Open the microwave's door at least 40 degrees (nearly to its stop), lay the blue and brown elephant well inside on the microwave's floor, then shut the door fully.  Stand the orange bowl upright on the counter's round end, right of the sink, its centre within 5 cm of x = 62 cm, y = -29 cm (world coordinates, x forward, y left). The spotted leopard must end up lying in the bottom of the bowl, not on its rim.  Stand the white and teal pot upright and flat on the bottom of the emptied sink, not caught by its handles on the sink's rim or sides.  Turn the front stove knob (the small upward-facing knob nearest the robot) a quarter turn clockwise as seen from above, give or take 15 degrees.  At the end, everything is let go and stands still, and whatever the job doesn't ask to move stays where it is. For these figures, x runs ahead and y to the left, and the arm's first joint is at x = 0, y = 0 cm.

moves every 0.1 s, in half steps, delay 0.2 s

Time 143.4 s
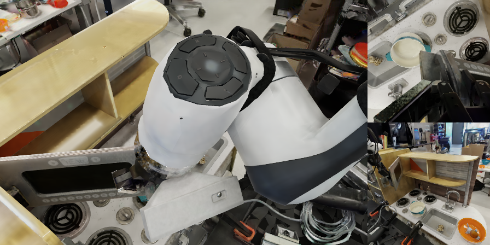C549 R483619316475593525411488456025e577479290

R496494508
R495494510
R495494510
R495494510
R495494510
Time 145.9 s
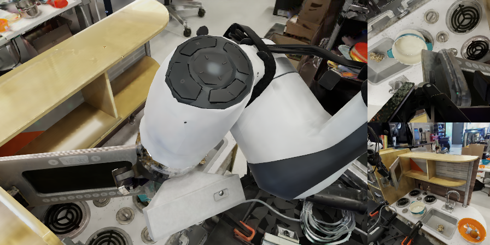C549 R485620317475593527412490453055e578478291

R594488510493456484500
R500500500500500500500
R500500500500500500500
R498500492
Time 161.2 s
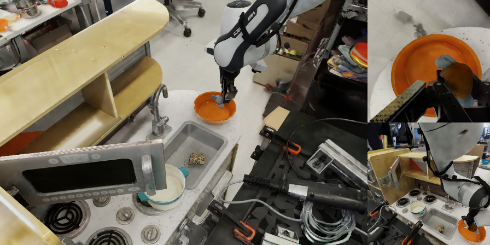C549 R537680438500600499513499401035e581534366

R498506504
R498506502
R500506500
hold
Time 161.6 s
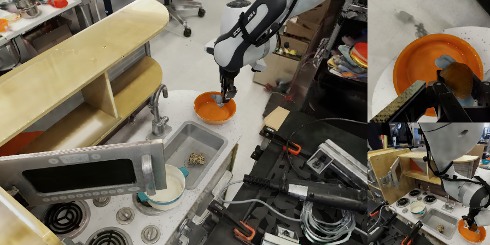C549 R537680439500600500513500401034e580535366

hold
hold
hold
hold
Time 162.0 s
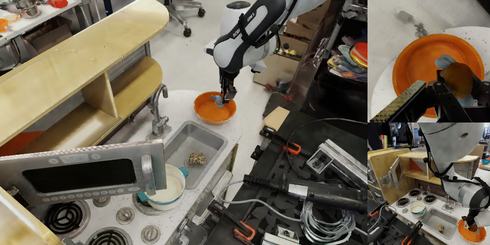C549 R537680439500600499512500401034e580535366

R491490481500506500490
R482484463500514500490
R470474438500524500490
R463464418500532498490
R464454406500534498490
R468446402500536498490
R476442402500538498490
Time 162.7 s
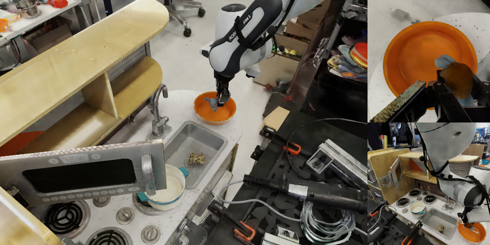C549 R529680431499600499501499400034e577532364

R482440403500540496490
R495450424500532496490
R495448426498532498490
R489448423498534500490
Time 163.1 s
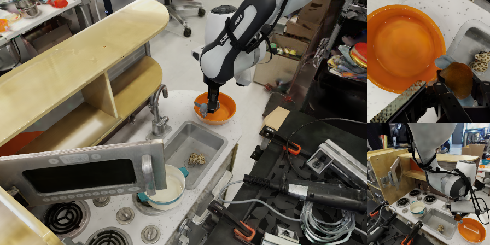C549 R522675419498600498485498401034e572525359

R483446419496536500490
R488452431498530500490
R482450429496528502490
R478446427494530504490
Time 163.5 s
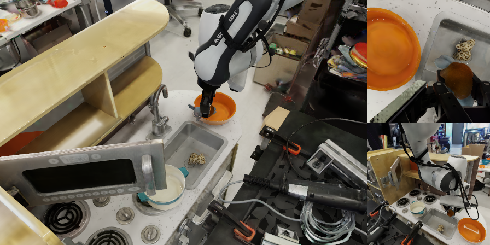C549 R517670410497600496472496404034e569519354

R473444420492532506490
R480450433494526506490
R476448432492526506490
R470446430490528507490
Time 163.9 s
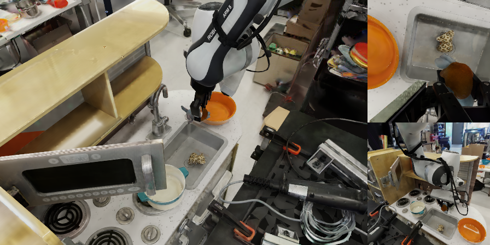C549 R510665401494600493461492408034e568514350

R463444424485530509490
R474450434488524507490
R474448434485522509490
R472446434483524511490
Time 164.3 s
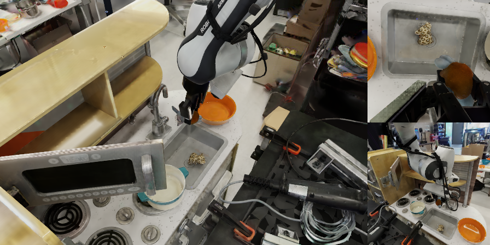C549 R502660393488599489452485413034e568510348

R466442430479526513490
R479450443483520509490
R478450441481520509490
R474448436481522509490
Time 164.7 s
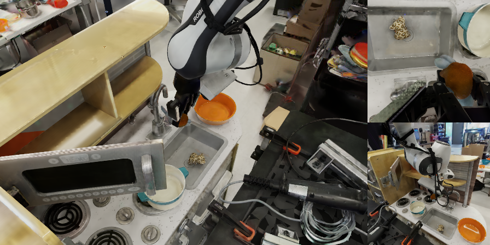C549 R494654385480597484446475419034e570508347

R464444428477524513490
R478452441481520509490
R478452441481520509490
R476450438481522509490
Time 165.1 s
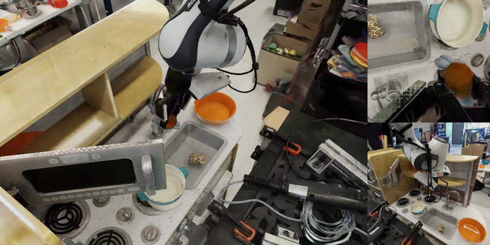C549 R486648378471593478442465427034e572506346

R468446432479522511490
R479456443484518507490
R477456443483520509490
R473456442481522509490
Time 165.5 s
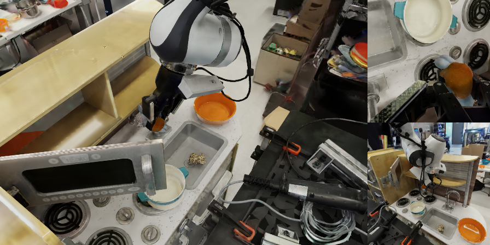C549 R478642370463589473439455435034e573504346

R466452438481524511490
R479462451485520509490
R471468454487520513490
R461472458489520517490
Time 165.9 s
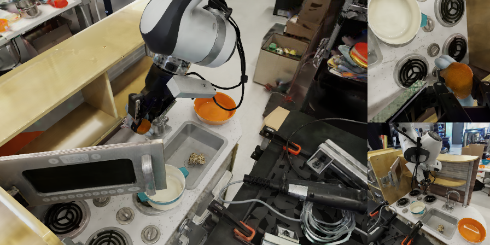C549 R469635363455583468438445444034e575503346

R452476459489520519490
R440488468492518528490
R431500478494518534490
R445510487496514530490
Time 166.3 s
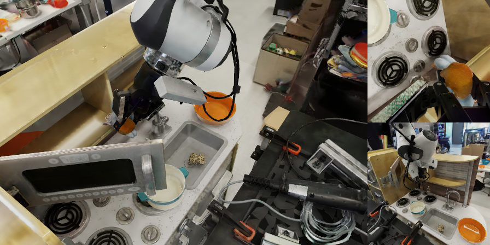C549 R460629358443576469440436452034e577506349

R440518496498512532490
R432520506500512536490
R423520507500512536490
R419524507500512536490
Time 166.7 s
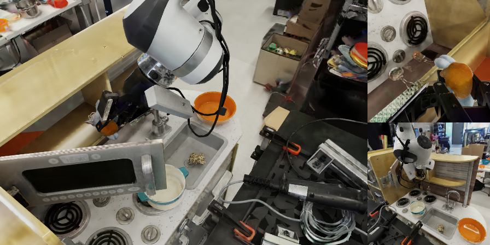C549 R451627357430566474449427454034e580518358

R424530505502512528490
R428532504505510522490
R448530497503506512490
R454528493506506506490
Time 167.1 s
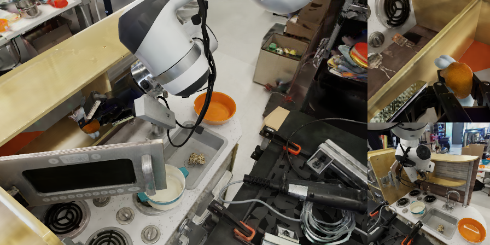C549 R439628359419554479459421455034e582536366

R459526489508504500490
R463524486508502498490
R465524480508502496490
R471524480508502496490
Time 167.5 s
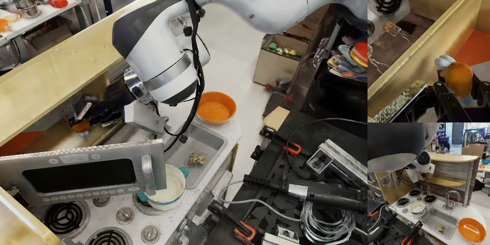C549 R433629361416551483461420455034e580545367

R475524482508502496490
R479524483506500496490
R483524483504500496490
R485524481506500494490
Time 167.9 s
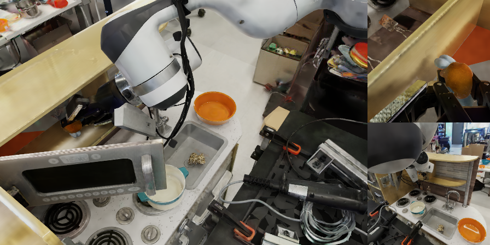C549 R429630362415551486460421453034e576547366

R487526481506500494490
R489526479506498494490
R491526477504498494490
R497526480504498494519
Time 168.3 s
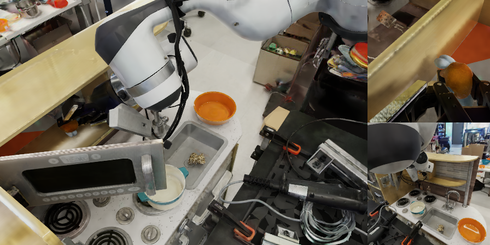C549 R427630362415551487460422453034e574548365

R501526480504498494519
R501526480504498494519
R501526478504498494512
R503524480502498494500
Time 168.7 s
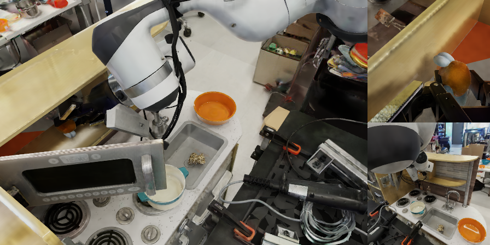C549 R426630362415551488459422453050e573548365

R503518486
R502510494
hold
R502498504
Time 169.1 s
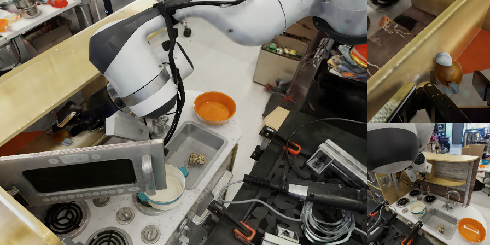C549 R426633359416553487458423451053e571549364

R502496504
hold
hold
hold
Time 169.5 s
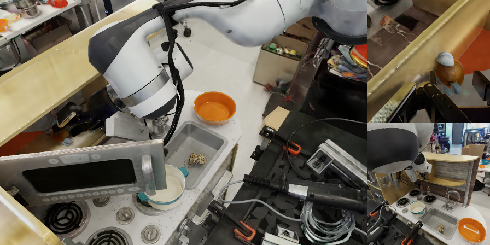C549 R426633360416554488458423451053e571549364

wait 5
R502500498
R504500496
R504502496
R502500496
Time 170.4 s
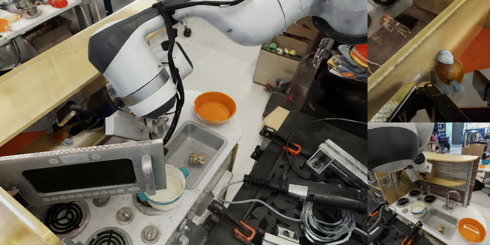C549 R426633360416554488458423451053e571548364

R502500496
R502500496
R502500496
hold
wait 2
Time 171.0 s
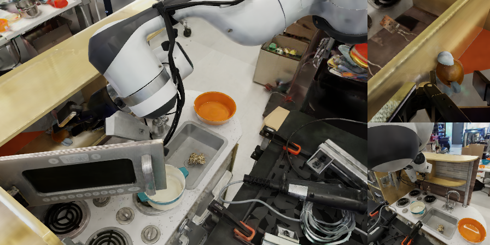C549 R427633359417554488458423451053e571548364

hold
R520496501
R540492502
R568486504
R588478505500500498500
R570476502
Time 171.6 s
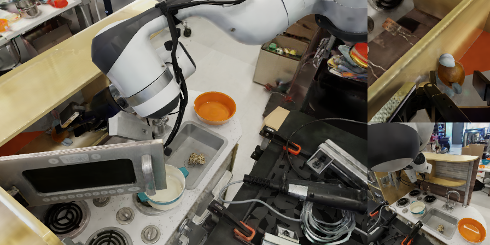C549 R430633359417554487457423452053e575547365

R574474495500496494500
R575472487499496486500
R583470481497494480500
R593470484500490474500
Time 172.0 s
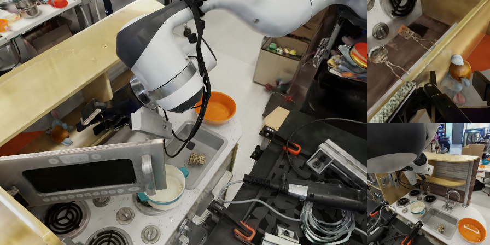C549 R442633360419557485455424454053e583541367

R599470490502488472500
R605470494504486468500
R578472495505488476500
R576472501511484477500
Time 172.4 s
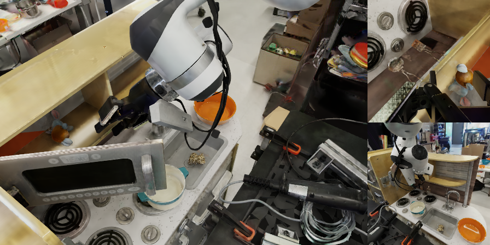C549 R456631359427566480448428454053e586524363

R574474501518478475500
R568478500517478477500
R570476506524472475500
R572474508528468476500
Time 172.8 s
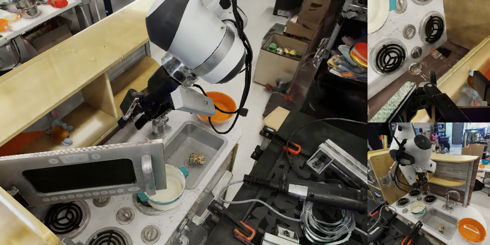C549 R469630362437575478443437448053e586506353

R556480503525470480500
R560482496525468478500
R567484488528464476500
R549490481521470479500
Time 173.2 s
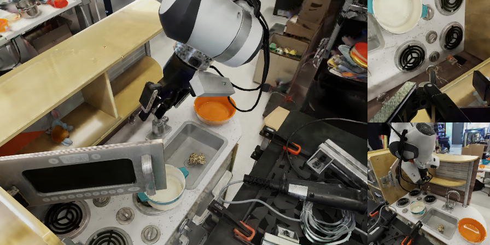C549 R481627366449584481442450435053e585494342

R547490457521472479491
R546494435521474477491
R545496423521476477493
R538498406519480477491
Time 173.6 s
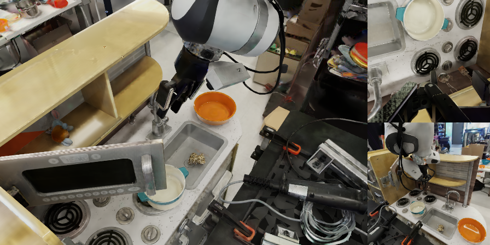C549 R491626366460591485444463426043e584487331

R528496398517484479491
R525498391517486481491
R511500413513486489500
R511502413515486489491
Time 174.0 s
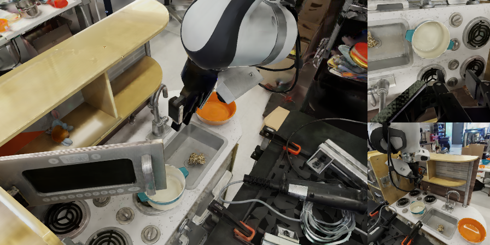C549 R499625354473595489443474422034e583482320

R513504413515486489491
R516506403515488487493
R507506416513486491500
R505504412513486491491
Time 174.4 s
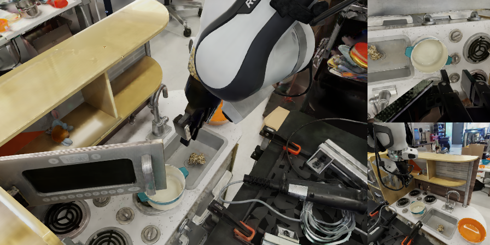C549 R503625343480598493441482421025e584478311

R508502408515486489491
R512504399515486487493
R507504412511486491500
R490504409508488496494
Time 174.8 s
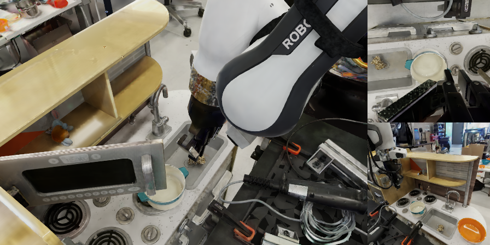C549 R507625333487599498440491421015e585476304

R474504406508490502494
R466506408508490504495
R441506410505492516500
R425508419503492524500
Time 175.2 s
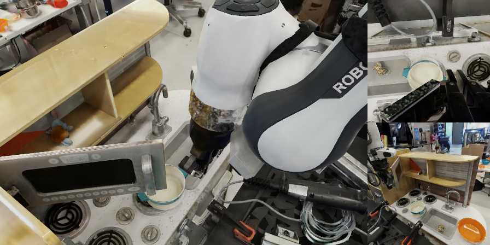C549 R507624322490599502437495422009e587475299

R422510431500492526500
R426516437497492524500
R430520440495490520500
R436524440495488518500
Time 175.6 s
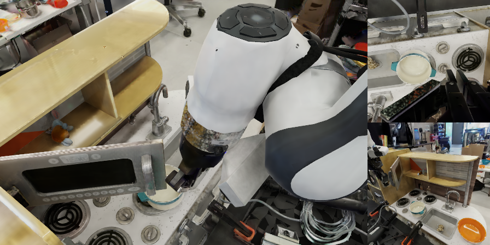C549 R499622317479598507435491425009e586476299

R439524442495488514500
R441524444495486512500
R451524451496486508500
R453524453498484508500
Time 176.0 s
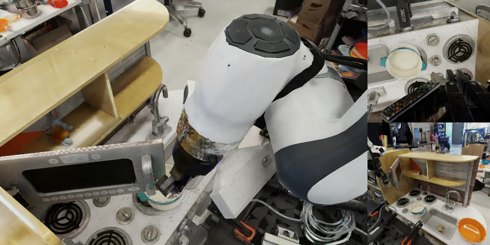C549 R494622314472596507433486427009e583477300

R455524453498484508500
R455524451498484508500
R455526451498484508500
R459526453498484506500
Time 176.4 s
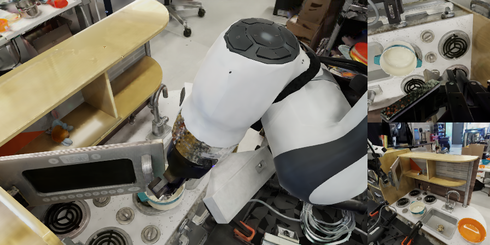C549 R492622313469595507433483428009e581477300

R465528456500484504500
R471528458500482502500
R472528460500482502500
R474528460500482502500
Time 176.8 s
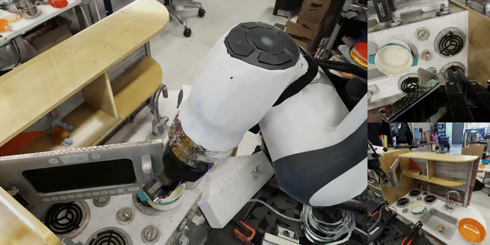C549 R490622312467594507432482429009e580478299

R474528462500482502500
R482528469498484500500
R489528479498490498500
R497522490498494498500
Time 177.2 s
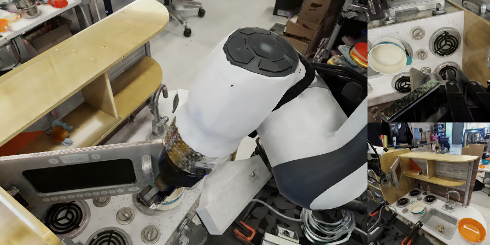C549 R487623308465594505437480425009e577479299

R500512498
R504502502
R504496504
R504492504
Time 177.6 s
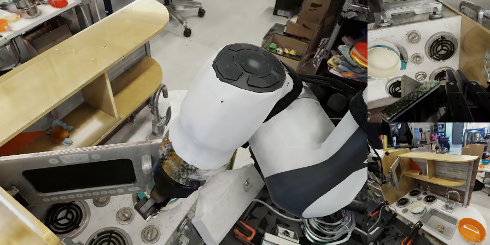C549 R486626307466594503438480424009e574480300

R504492502
R504494500
R504494498
R504494498
